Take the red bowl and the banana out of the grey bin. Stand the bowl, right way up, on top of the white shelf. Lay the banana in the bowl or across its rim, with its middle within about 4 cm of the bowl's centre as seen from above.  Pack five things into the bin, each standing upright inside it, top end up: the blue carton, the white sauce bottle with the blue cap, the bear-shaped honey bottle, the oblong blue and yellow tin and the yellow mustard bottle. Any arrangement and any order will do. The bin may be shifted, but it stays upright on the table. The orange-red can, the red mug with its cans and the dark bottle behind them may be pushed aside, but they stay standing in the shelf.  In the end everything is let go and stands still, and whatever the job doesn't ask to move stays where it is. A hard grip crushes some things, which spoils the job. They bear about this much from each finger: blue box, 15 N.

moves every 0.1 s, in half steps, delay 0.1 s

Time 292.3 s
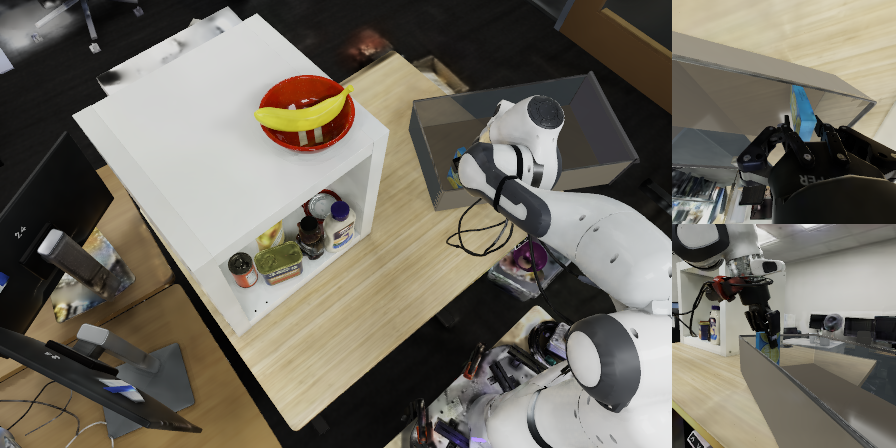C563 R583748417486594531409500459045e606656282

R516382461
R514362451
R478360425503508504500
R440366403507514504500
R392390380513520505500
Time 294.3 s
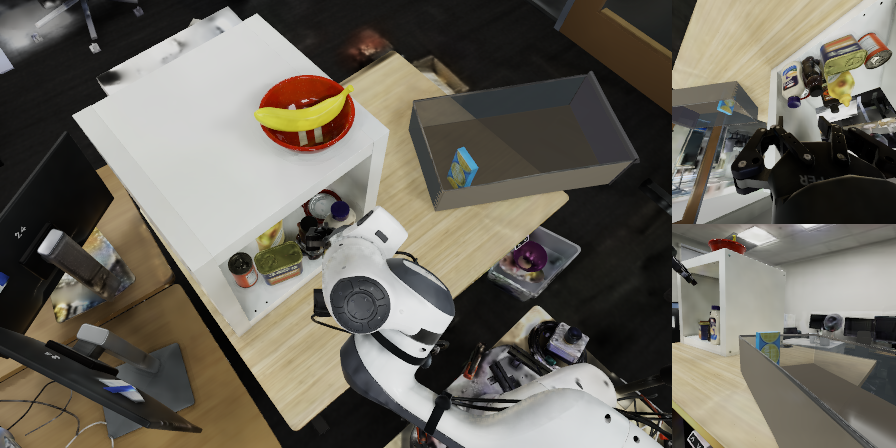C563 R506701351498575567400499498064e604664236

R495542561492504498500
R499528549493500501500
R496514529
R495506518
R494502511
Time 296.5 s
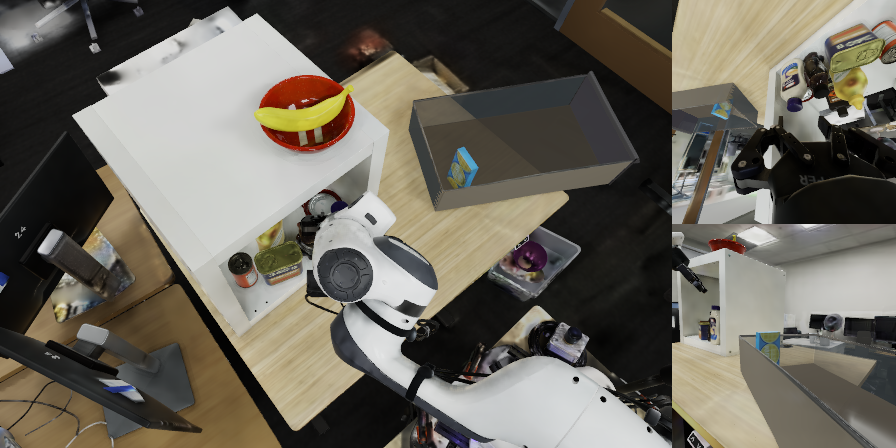C563 R505709361500577564400499500064e598661243

R504600579
R502572556
R498546533
R499526515506502501500
R498516508509502500500
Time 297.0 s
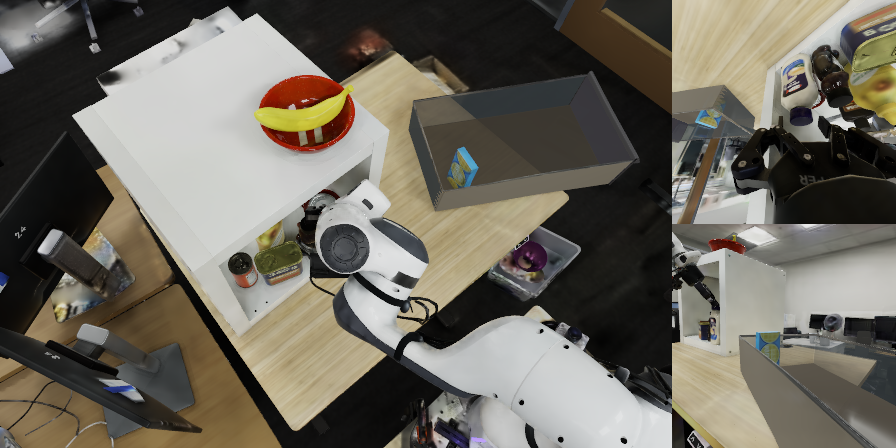C563 R505723373500579562400500499064e592658252

R501510503509502500500
R504508502506502501500
R504508502506502501500
R504508502506502501500
R504508502506502501460
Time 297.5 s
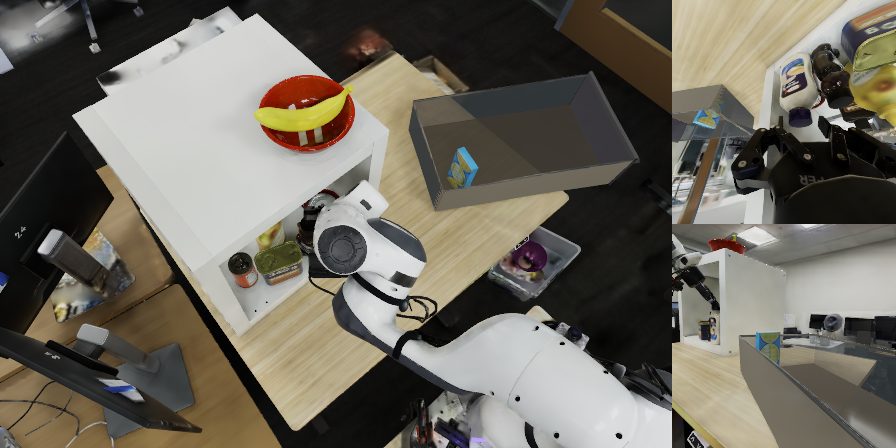C563 R504724373500578562400500499064e592658252

R504508500506502501460
R504508500504502500460
R504504497503500499460
R502500496502500501460
R502502496500500500460
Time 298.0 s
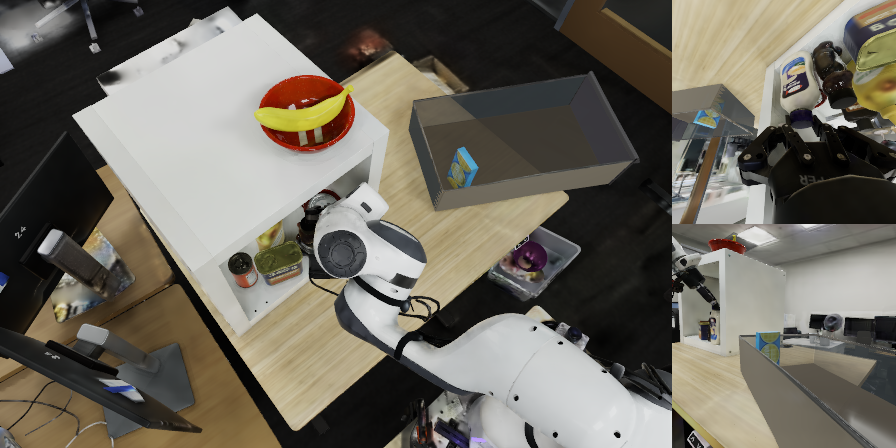C563 R505724374500577564400500500042e592658252

R502502496500500500460
R502502496
R502502496
R502502496
R502502496
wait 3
R506474485
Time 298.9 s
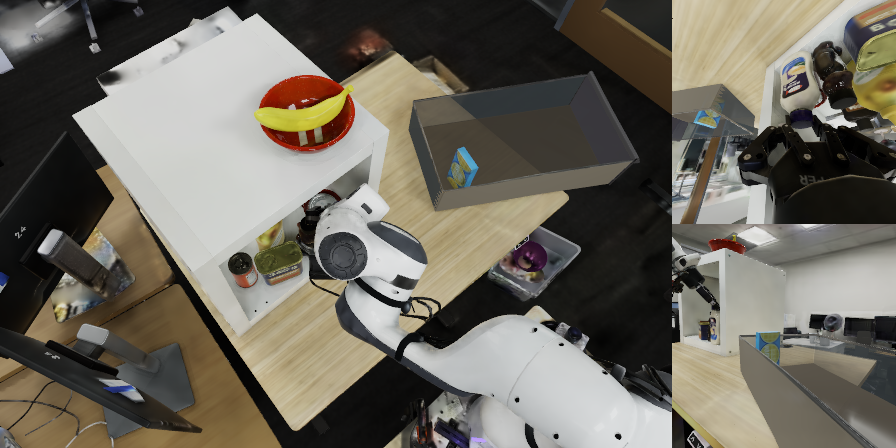C563 R505724374500576564400500500042e592658252

R510448472
R528436456
R545426445
R585412438503502499490
R619404434
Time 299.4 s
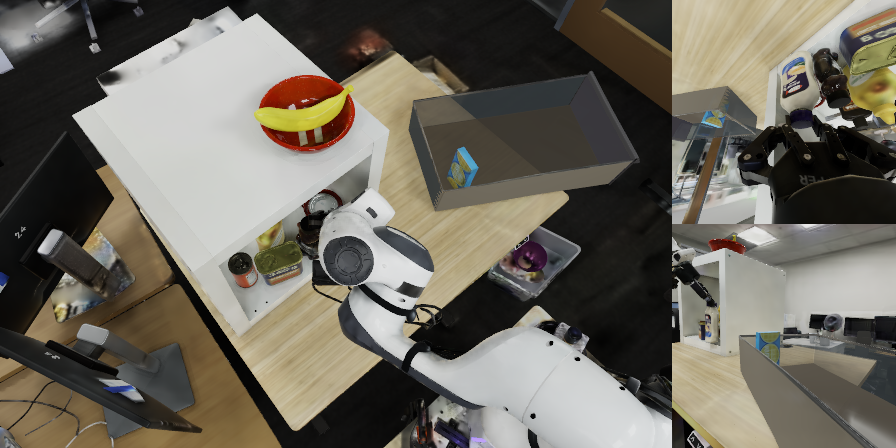C563 R508720368500577563400499501042e597660247

R653400476
R671400518503496499490
R668410573503494499490
R655422609500492500490
R623432635500490500490
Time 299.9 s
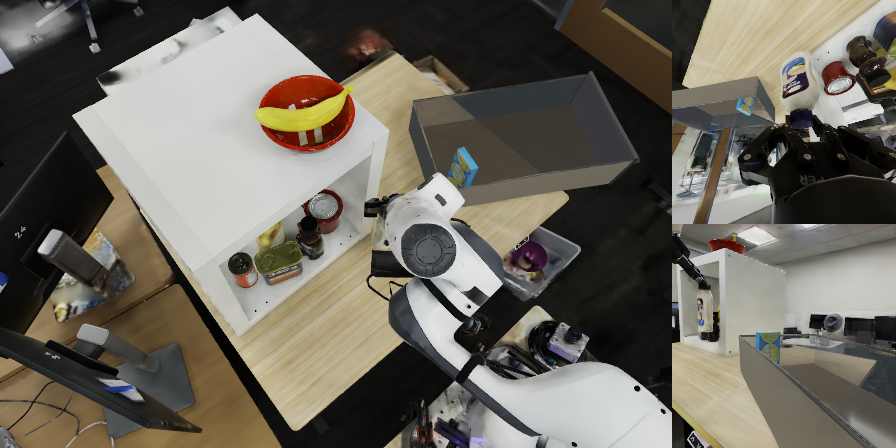C563 R536706370501577564400500502042e609665235

R600434654503492499490
R582434670504494497490
R572430685505496496490
R570432697503496495490
R571434705503496495490
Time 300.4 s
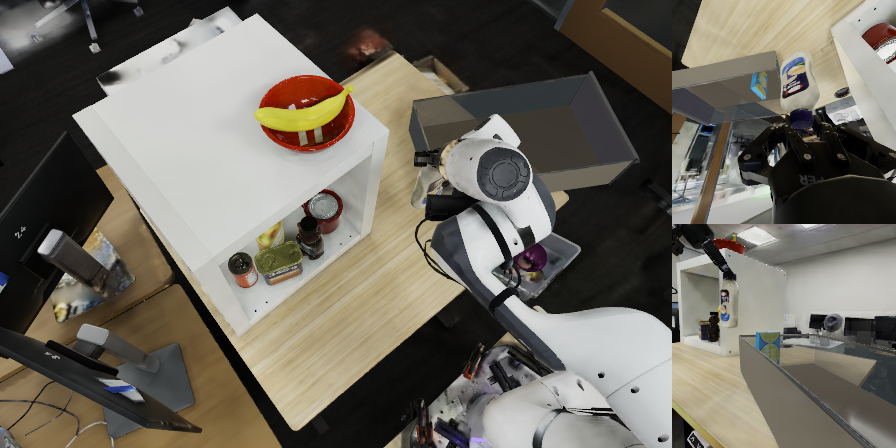C563 R557700394498577563400498500042e609660246

R572444710503498495490
R574452711505498496490
R575478700
R574500690
R563542651
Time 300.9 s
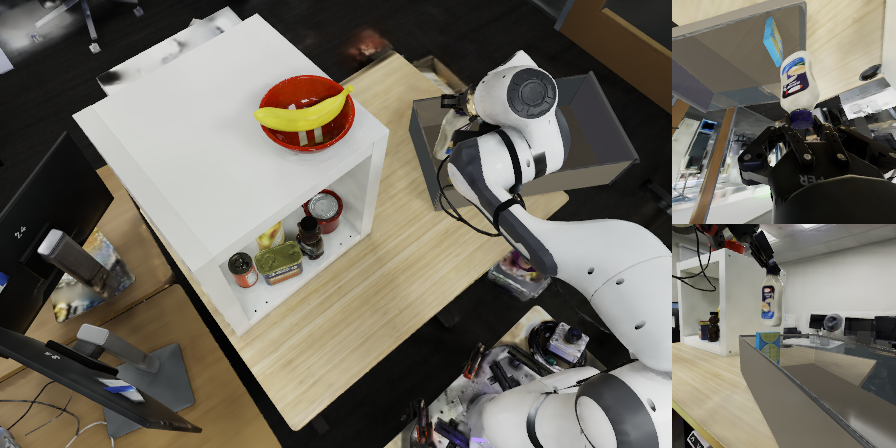C563 R572698425500577563400499500042e603655269

R551572617503498499490
R523606568
R499626531
R484612505
R481586490
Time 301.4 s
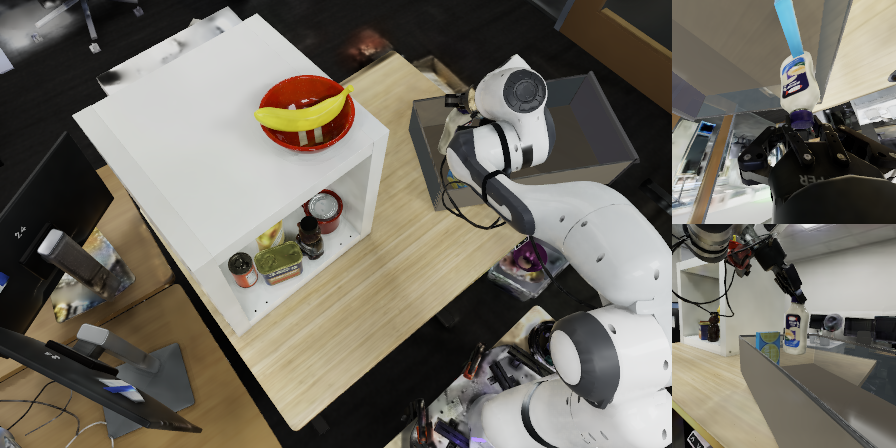C563 R578720440500578562400499500042e600656285

R489546494507502499490
R498518504507502499490
R508500511507502499490
R513494518507502499490
R513496518505502498490
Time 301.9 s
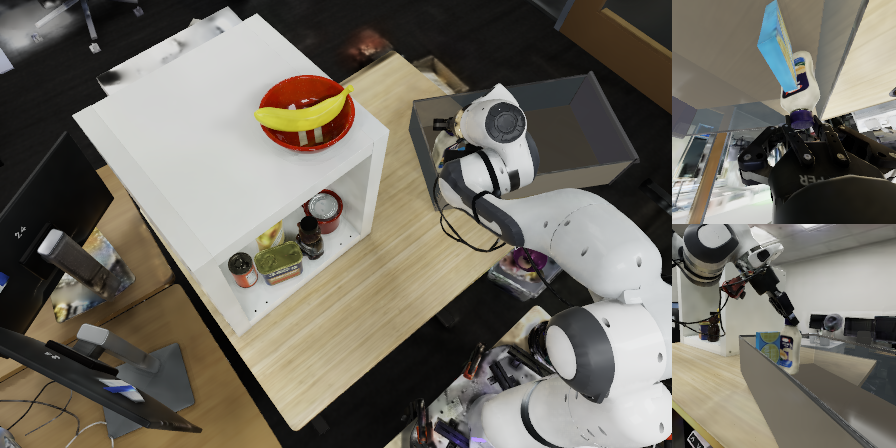C563 R575733437499578562400499500042e599656287

R513500518
R511500517
R512500515
R512500515
R512500515
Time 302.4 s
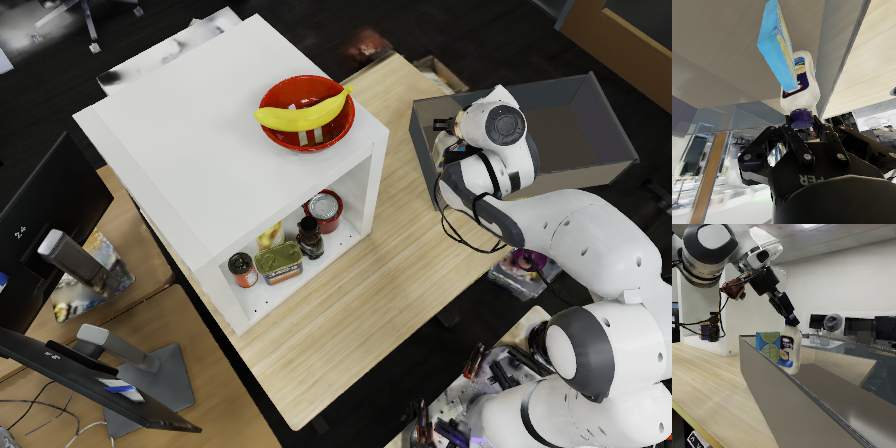C563 R575733437499577563400499500042e599656287

R512500515
R512500515
R512500515
R510500515
R508500511
R504500509
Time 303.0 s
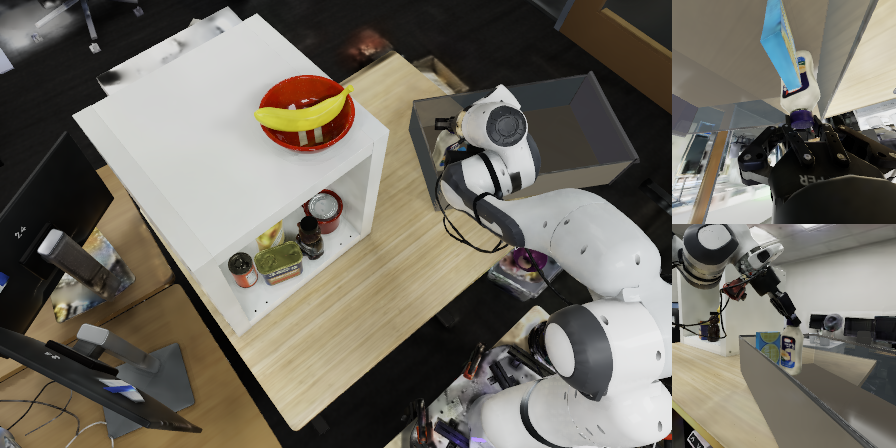C563 R576733438500577564400499500042e599656288

R501500507
R500500504
hold
hold
hold
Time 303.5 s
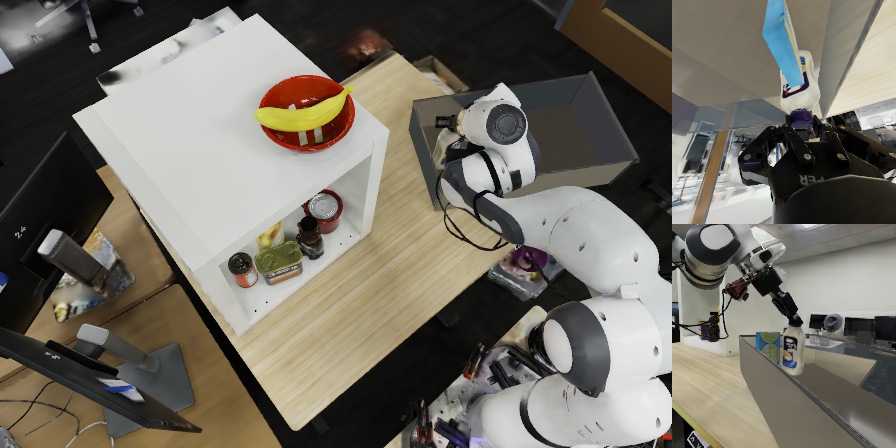C563 R577733439500576564400500501042e599656289

hold
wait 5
R499500497500498500523
R499500497500498500523
R497498496500498500523
R497496496500498500516
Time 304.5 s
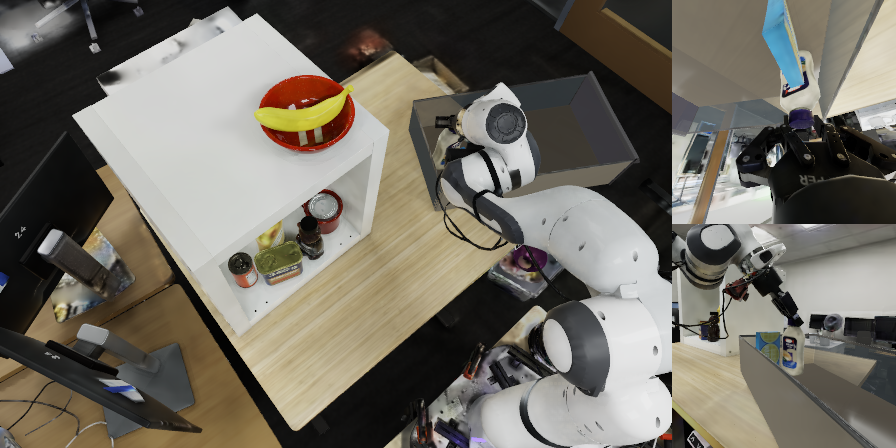C563 R577733439500577564400500501052e599656288

R498460465500498500508
R498422436
R478390387502494501500
R459372343504488502500
R425400307504476505500
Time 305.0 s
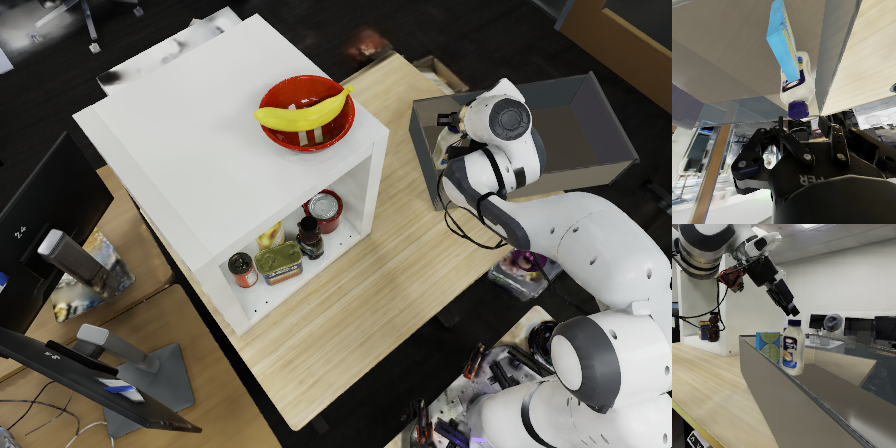C563 R575724434501577564400501500065e601656281

R402434288504468505500
R393468287503464504500
R393484296503464504500
R395490309503464506500
R397488319503464506500
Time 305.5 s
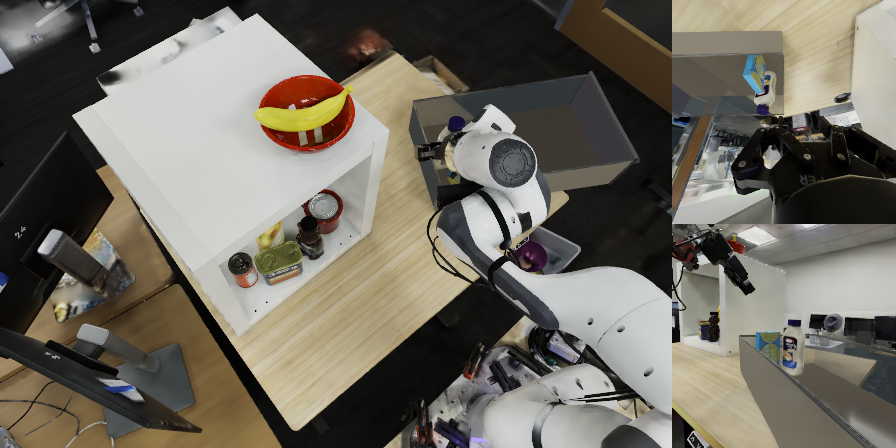C563 R555711402489575565402501481065e610658253

R397488330503466506500
R396486341504468505500
R389486351504470505500
R382486359504470505500
R371488367502472505500
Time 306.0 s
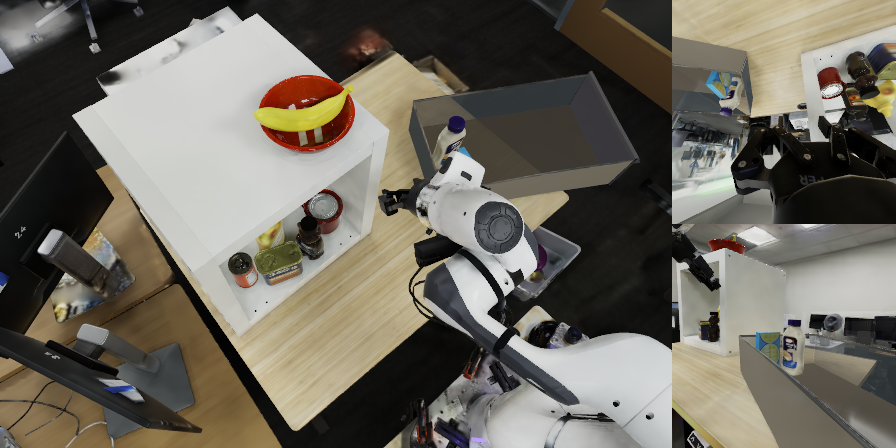C563 R530707371473574562409502459065e620665239

R362492371502474505500
R361498386501476507500
R363500400501478507500
R380514444499482506500
R393528480498486508500
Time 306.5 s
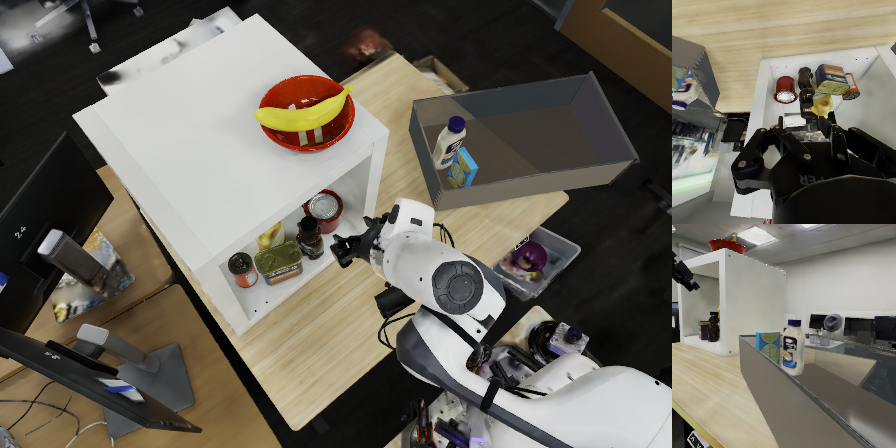C563 R507707351464573559416503445065e622666239

R426538520498494508500
R453542543496500507500
R474528545498502508500
R487512538501504507500
R491498525503502508500
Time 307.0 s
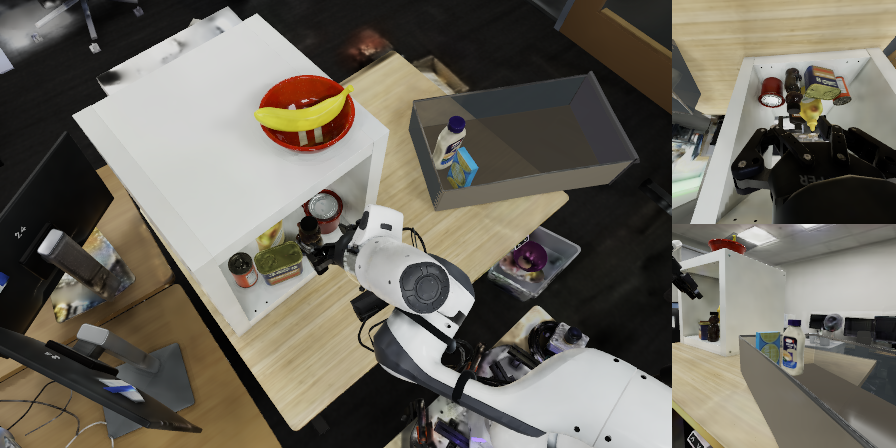C563 R498715352462574556419502442065e616661245

R493490514503502506500
R493488510503502506500
R494488508503502506500
R495488509503502506500
R495488509503502506500
R496492507
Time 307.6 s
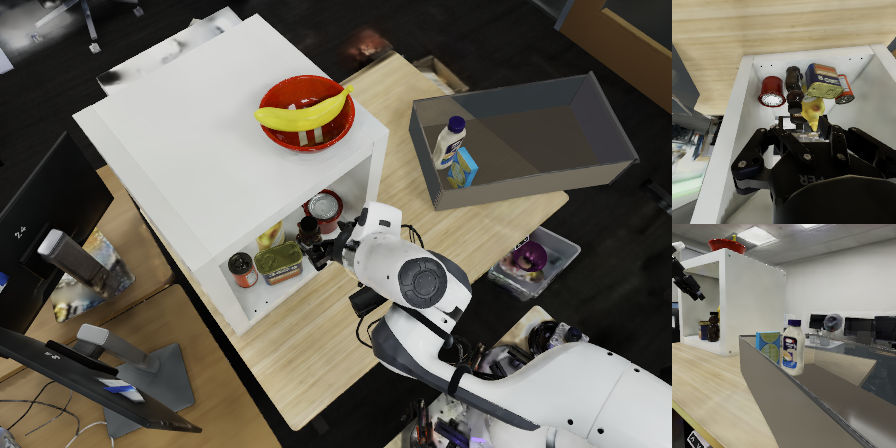C563 R497715354461573556418501442065e614661246

R498496504
hold
hold
hold
hold
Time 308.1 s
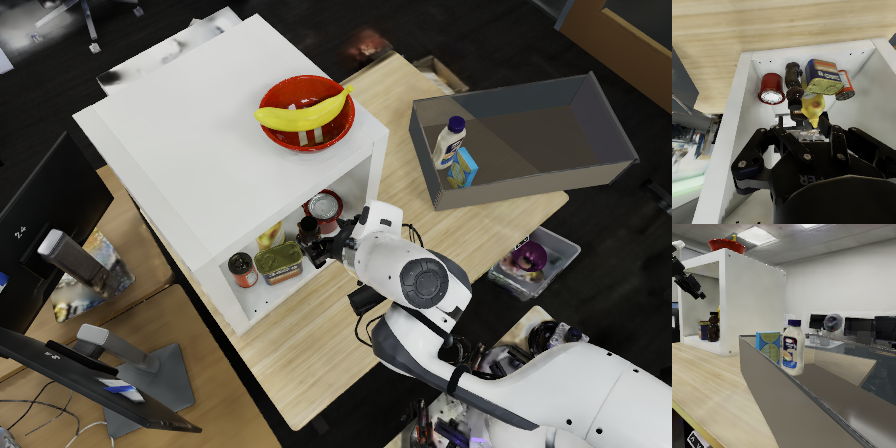C563 R497714355460572557418500443065e613660246

hold
R482540526
R461578552
R453596563
R453596563
R463566548
R472534532
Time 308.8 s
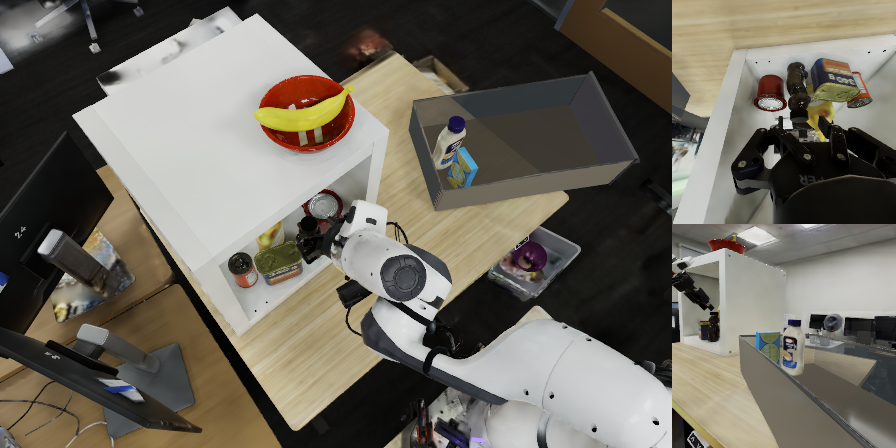C563 R492727363460572558418500443065e604657253

R478510520
R482500513
R488494510
R492494507
R493494505
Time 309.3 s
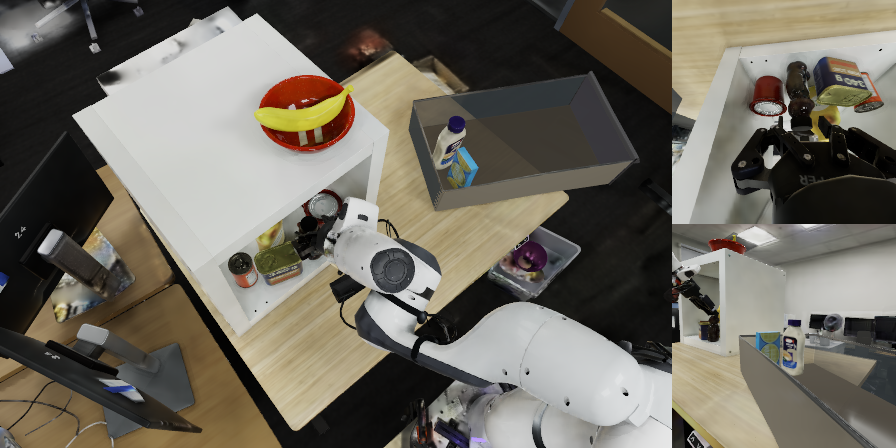C563 R489732366460572557418500443065e599656258

R495494504
R495494504500500500460
R495494504500500500460
R496494503500500500460
R496496503500500500460
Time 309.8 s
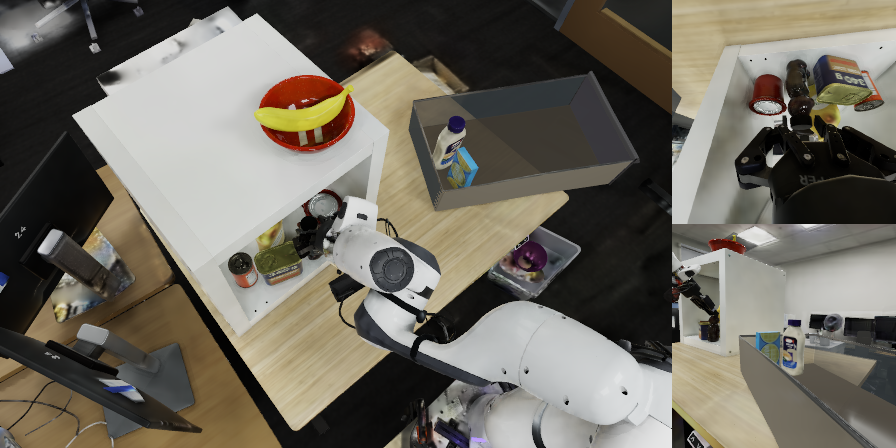C563 R488731366460572557418499443048e598656259

R499498502501500498460
R500500500499500497462
R502500501498500499462
R502500501498500499462
hold
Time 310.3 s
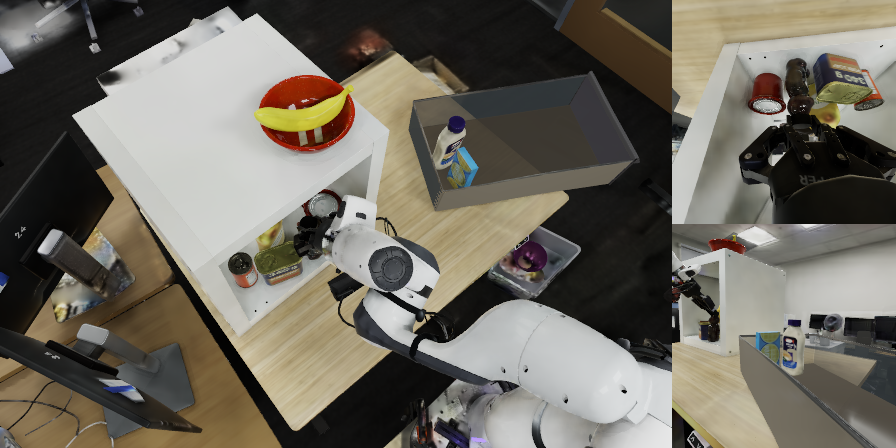C563 R488731367460572557418500443038e598656259

hold
R515468488
R526436476
R556420462500504500490
R581408450504504502490
R626406454505510503490
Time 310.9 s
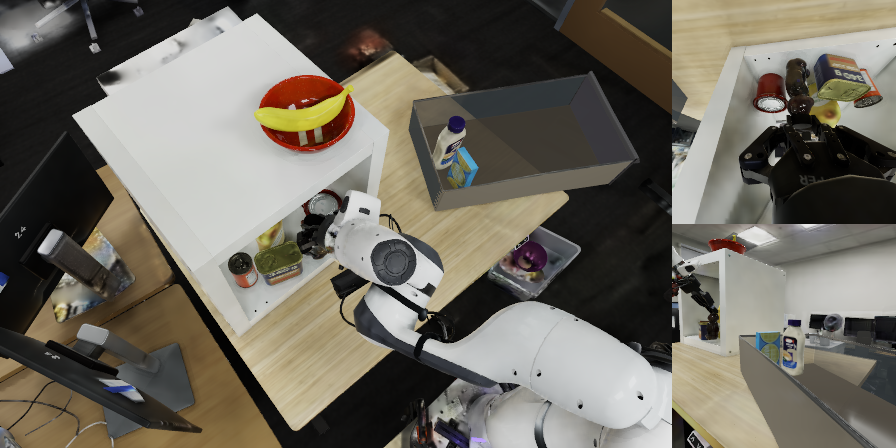C563 R491726366462574556417500444038e602657256

R664414460505512503490
R694428487505516503490
R708438508504518505490
R695448533504518505490
R680454550503516504490
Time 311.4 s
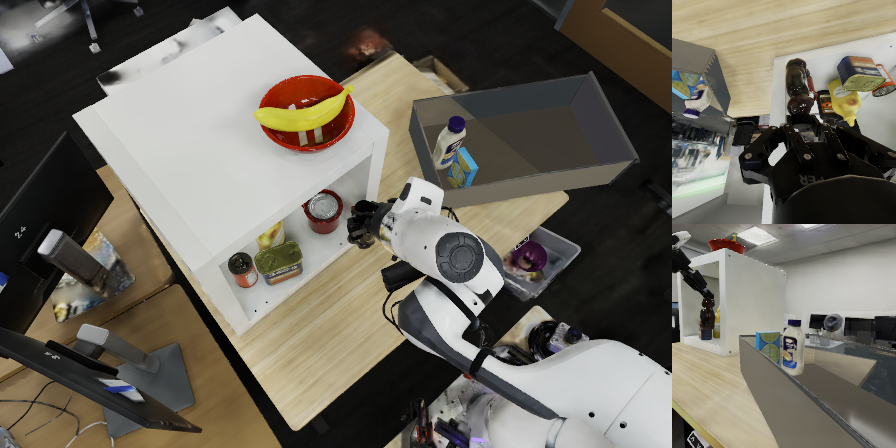C563 R520712367470573561411501455038e618663241

R665458569503516504490
R656458582504516502490
R651458591504516500490
R646454595504516500490
R642450600505516498490
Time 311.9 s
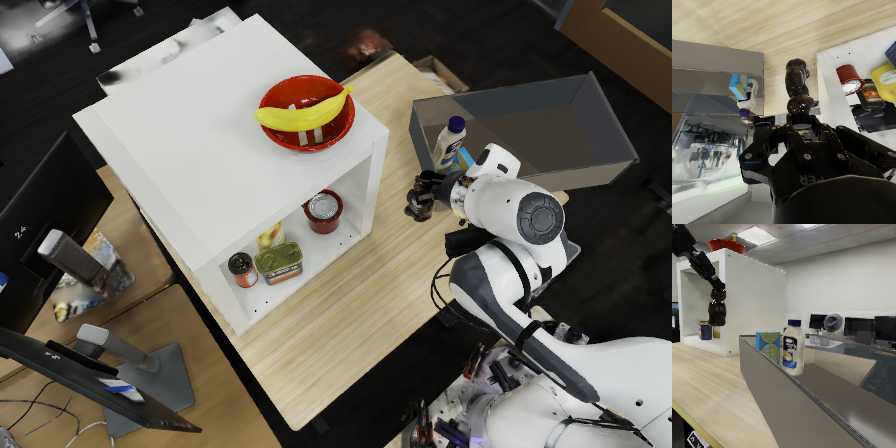C563 R552706382477573564405499467038e622667236

R638450607505516498490
R638456611504516497490
R638460616504518497490
R638468620502518496490
R638474625505520496490
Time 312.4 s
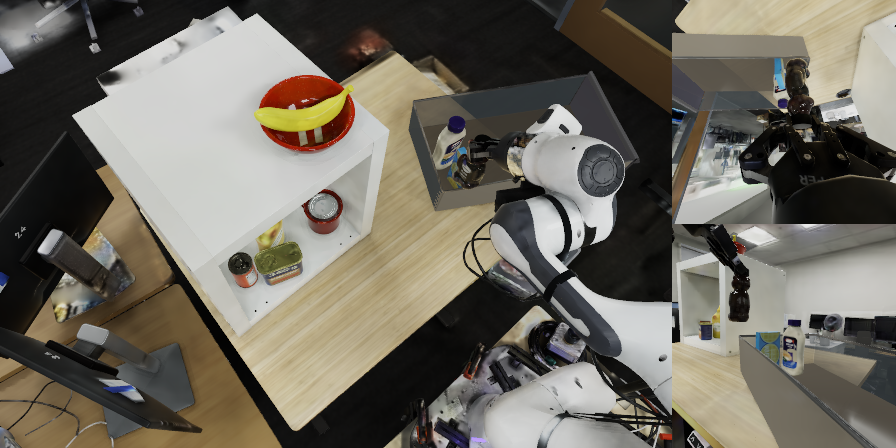C563 R581700400485573567402498480038e619663243

R624502622505520496490
R611528620505520496490
R571572596506518497490
R539606577506516497490
R507634547506514497490
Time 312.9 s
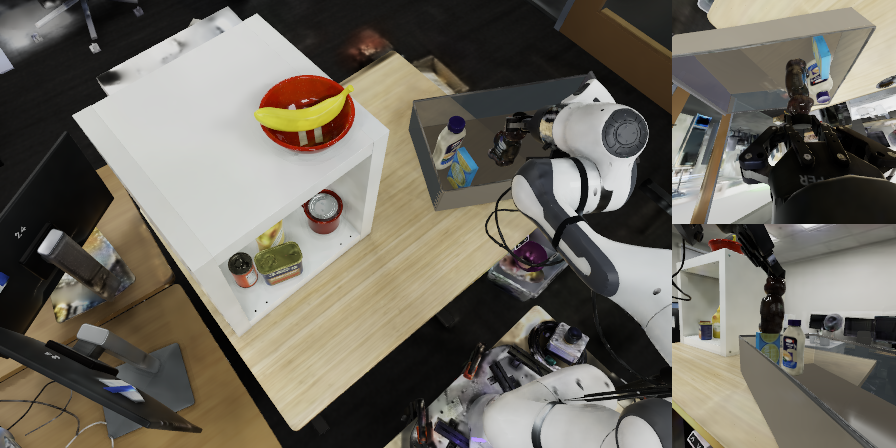C563 R603707418495574567400499495038e614657258

R488654523507512499490
R480628503509508500490
R481596492508502502490
R487554491508500502490
R490526493510498503490
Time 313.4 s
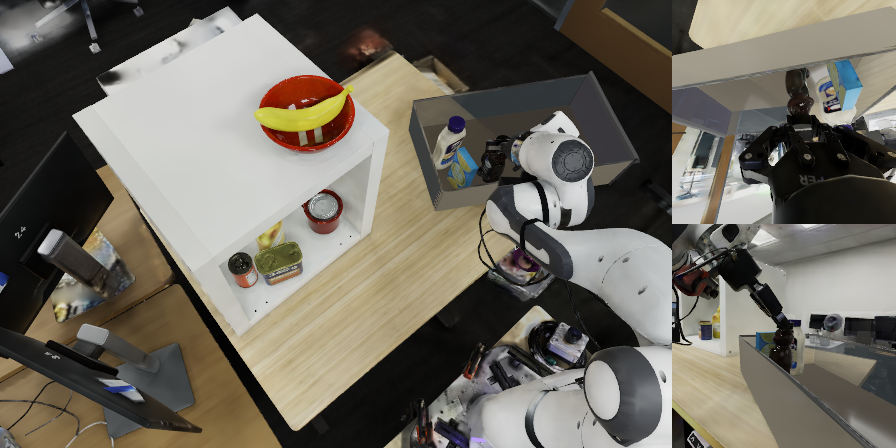C563 R603735423501575566400501501038e608655271

R494510494511498501490
R493504496511498501490
R493504496510498503490
R491504495510498503490
R491498495508498502490
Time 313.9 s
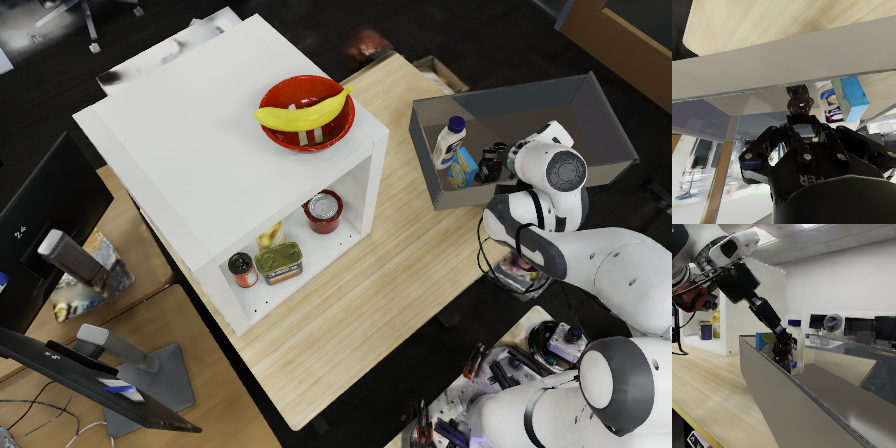C563 R603740422501574567400501501038e607655273

R492498494508500502490
R492498494506500501490
R494498494506500501490
R494498494505498503490
R494498494505498503490
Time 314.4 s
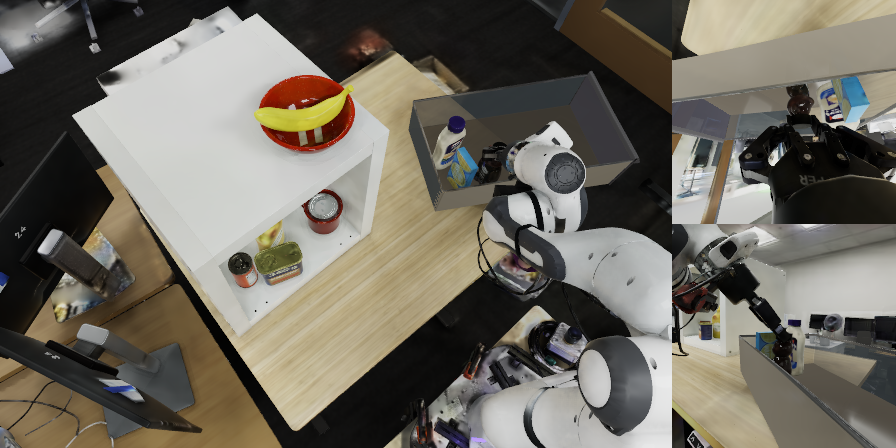C563 R603740423501574568400501501038e607655273

R494498494
R494498494
R496498495
R498498495
R498498495
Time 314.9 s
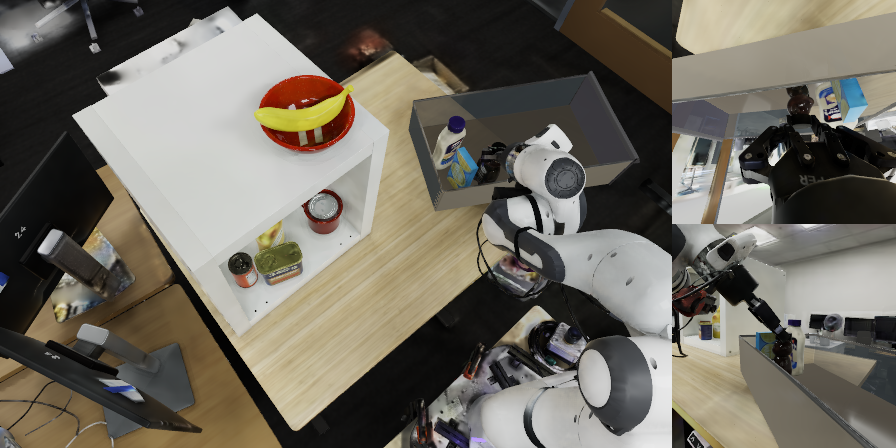C563 R603740423500572569400500500038e607655273

R498498495
R497498496
R497498496
R497498496
R497498496
hold
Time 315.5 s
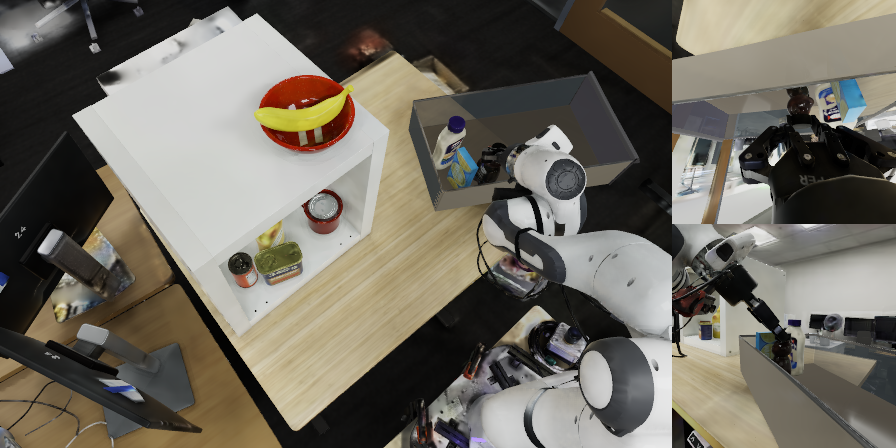C563 R602740422500572569400500500038e607655273

hold
hold
hold
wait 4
R502498501500500500527
R501496503500500500527
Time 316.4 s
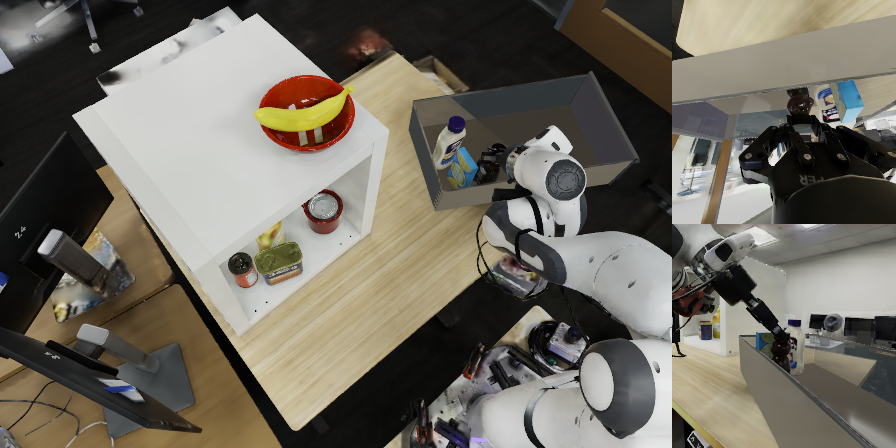C563 R602740422500572569400500500038e607655272

R501496503500500500527
R502500501500500500519
R500472466498500499511
R500442432
R468418393497486496500
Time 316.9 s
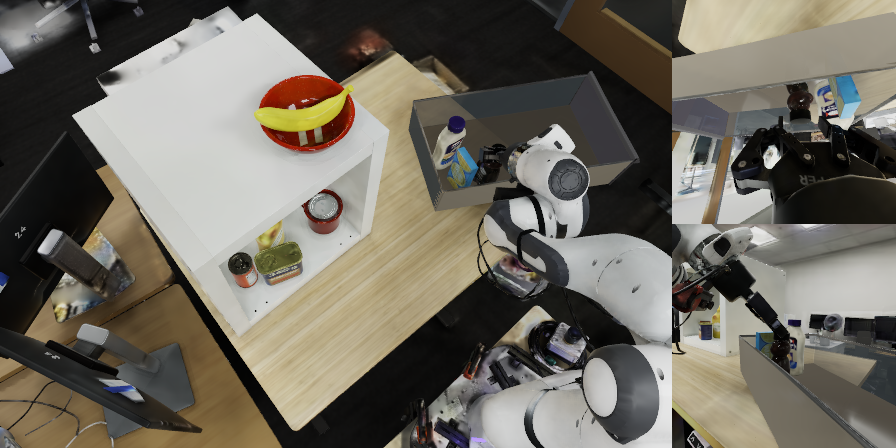C563 R602736421500572570400499500065e609656268

R439408362497472494500
R385436345495448488500
R340466341494428486500
R322492354494420486523
R325504369495418484523
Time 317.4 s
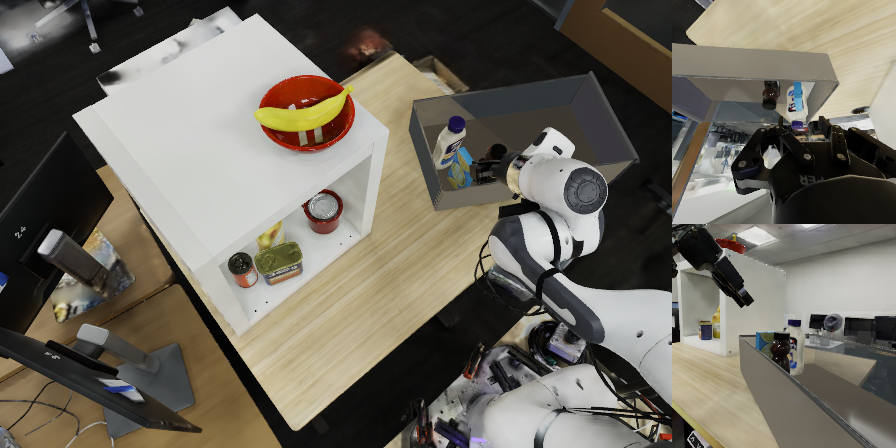C563 R584722399486574565404506473066e619662246

R336506382498422483520
R345504391499424484511
R347502396502426483500
R349500400504426484500
R347500404506426485500
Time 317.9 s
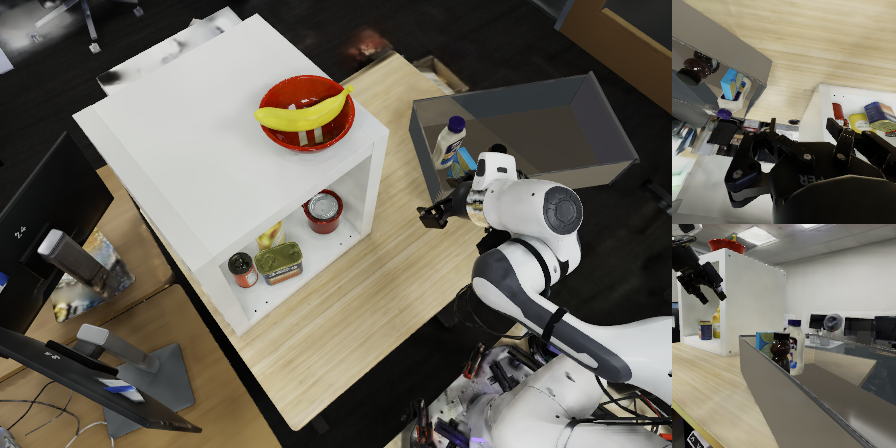C563 R551721377464578551431514429088e636669244

R348498406506428485500
R346496414508428484500
R344492422510428485500
R346496441510432485500
R349502456509436487500
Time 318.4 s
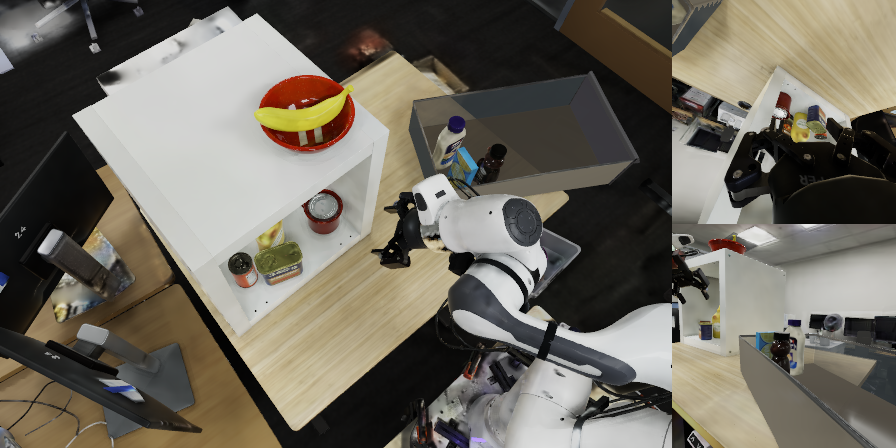C563 R521720356449579533475523406088e643668257

R342514473509440487500
R333522482511440488500
R353540504510456489500
R374554524511472492500
R415558541509492496500
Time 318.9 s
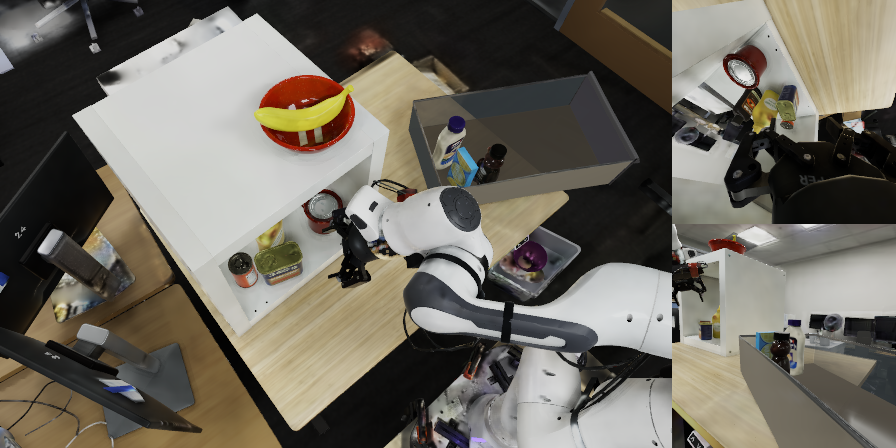C563 R495723345444582514515526405088e634662276

R446554546506504497500
R470538543504508500500
R481522535504508502500
R485510528505506503500
R485504524505506503500
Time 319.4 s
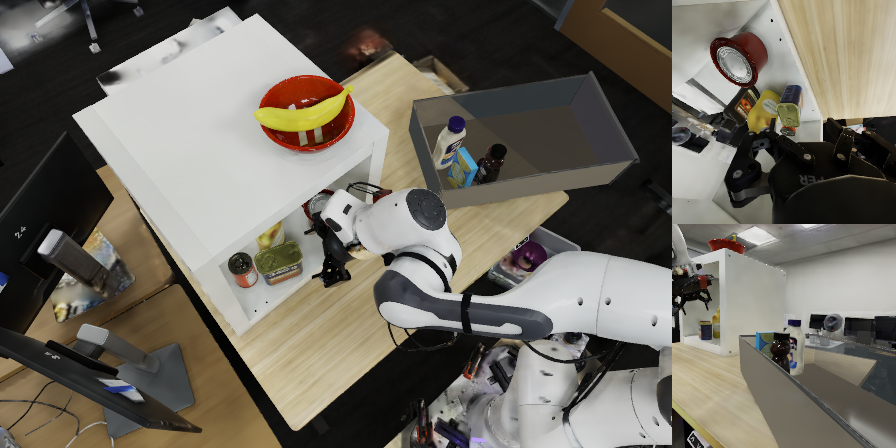C563 R489731348446583514517527405088e624658281

R485502519505504503500
R485504519504504502500
R487504520504504500500
R487504520504504500500
R488504519
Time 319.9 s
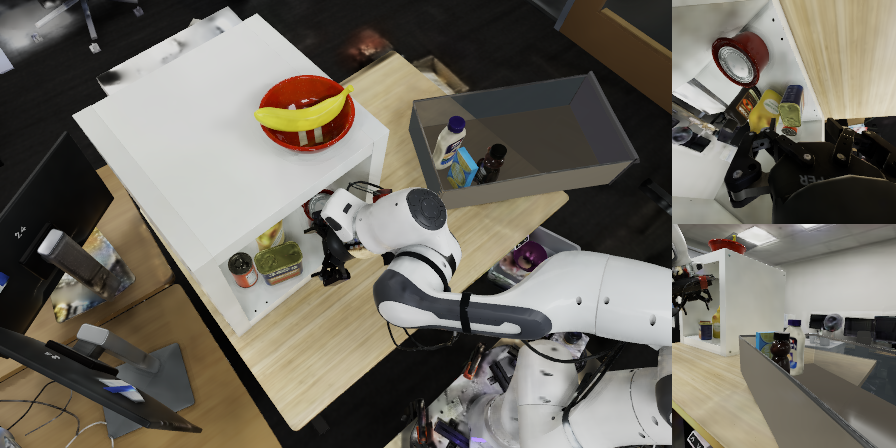C563 R488731349445582514516528405088e623658281

R491504513
R495502509
R499500506
hold
hold
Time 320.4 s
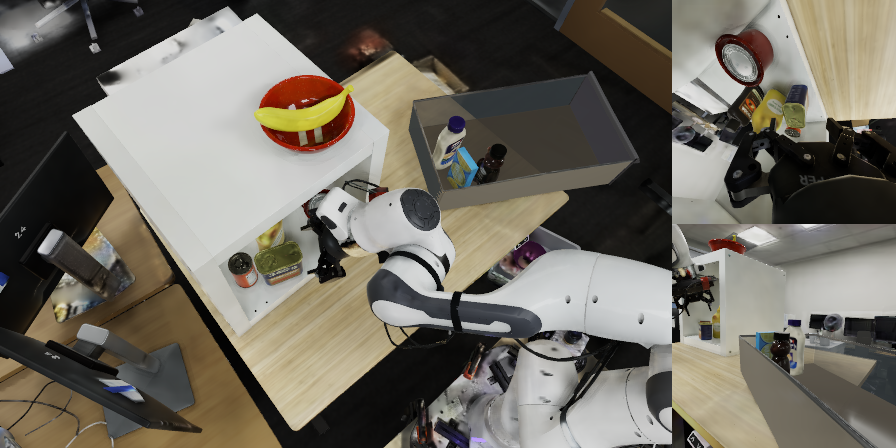C563 R486732351445582516516529406088e620657281

R505498498
R505500498
R505500498
R504500497
R504500497
R504500497
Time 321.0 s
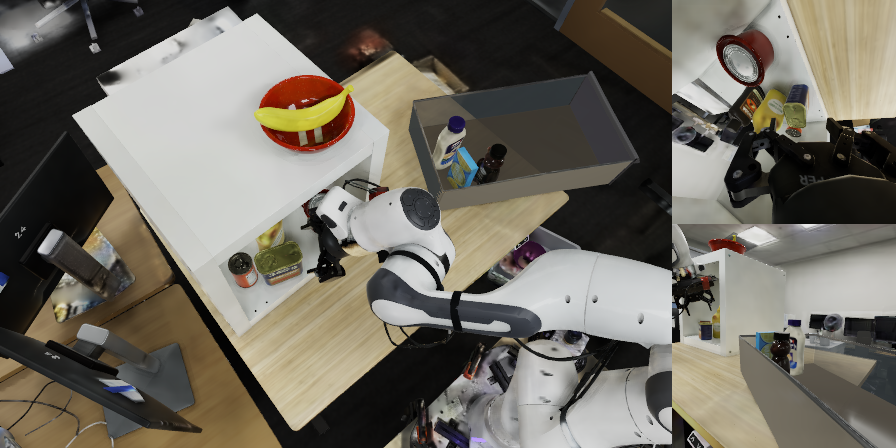C563 R486731352445582517515529405088e620657281

R504500497
R491534504507500499500
R478566511513500498500
R463592519514500496500
R452606522512500495500
R453588520506498497500
R455564517
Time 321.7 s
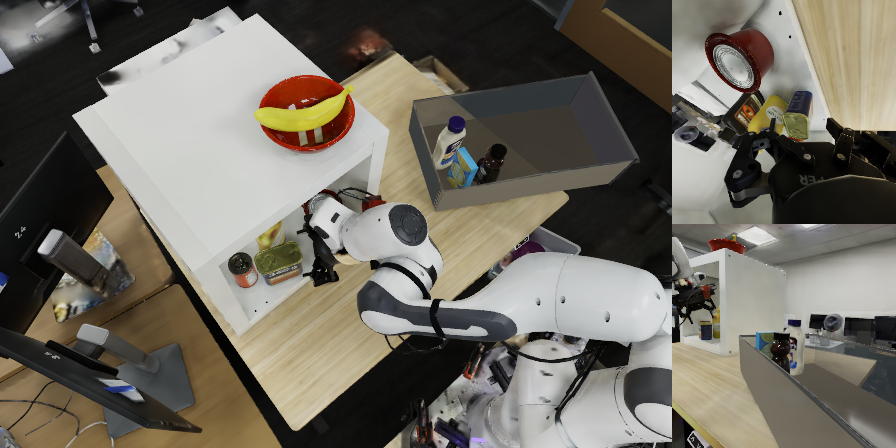C563 R483742354447582521514534407088e612656282

R466540514
R470522514
R476514512
R476512512
R479510509
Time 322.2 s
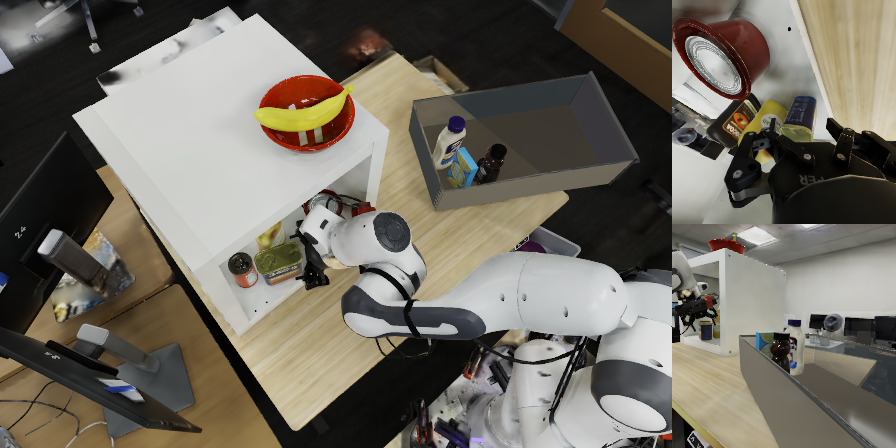C563 R479750355447582521515534407088e604656285

R482506509
R484504505
R486502506
R486502504500498500460
R486502504500498500460
